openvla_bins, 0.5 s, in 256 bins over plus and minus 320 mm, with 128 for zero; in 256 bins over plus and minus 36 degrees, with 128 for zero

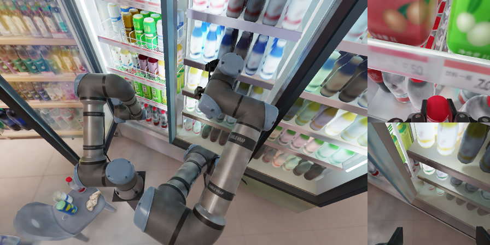R 119 -121 819, -8 17 98, 100 -1 9, 88. L -419 -164 1456, 9 -4 100, 98 16 -8, 28. Camera 1666, 3 -62 -78

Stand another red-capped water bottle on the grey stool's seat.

128 128 128 128 128 128 255 112 154 89 125 133 137 0
